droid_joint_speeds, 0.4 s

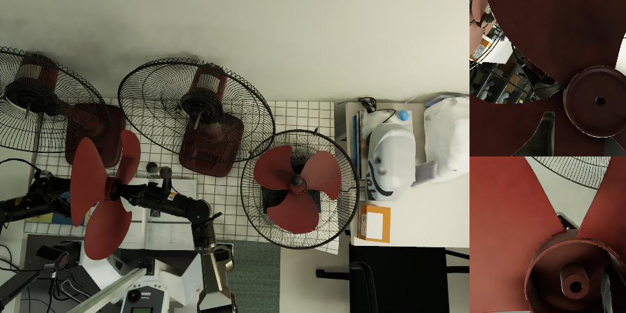R joints 14 69 -65 87 64 -8, 235 -42 432, 24 97 -6, 15 -9 -98, 5. L joints -15 66 -73 -76 61 -46, 222 38 460, 26 -96 -12, 51 3 86, 80. Camera 210 -347 1213, 15 0 -99, 2 -100 0

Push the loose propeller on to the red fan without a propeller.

[0.00, 0.00, 0.00, 0.00, 0.00, 0.00, 1.00, -0.06, 0.11, -0.07, -0.09, 0.03, 0.09, 0.21]
